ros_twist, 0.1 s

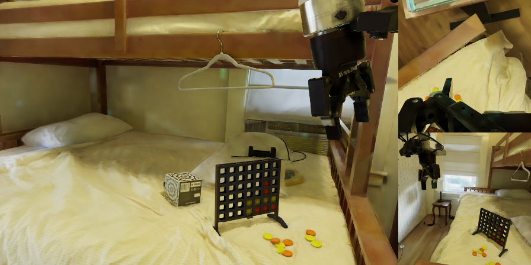R 330 102 426, -21 -21 -95, 14 96 -25, 88. Camera 191 594 506, 70 -68 -21, -69 -72 4

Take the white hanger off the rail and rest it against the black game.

twist: {linear: {x: 0.080, y: -0.066, z: 0.037}, angular: {x: -0.05, y: -0.08, z: 0.10}}
gripper: {position: 0.048}
